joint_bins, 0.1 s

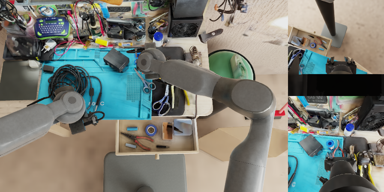R joints 36 74 -89 74 157 -25 50, 629 -23 22, 34 3 -94, 9 -100 0, 62. L joints 104 43 -62 -120 -9 -18 60, 339 231 103, -8 0 -100, -33 94 3, 60. Camera 180 7 1074, 28 -1 -96, -3 -100 0

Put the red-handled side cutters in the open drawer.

128 128 128 128 128 128 128 59 128 128 128 128 128 128 128 172
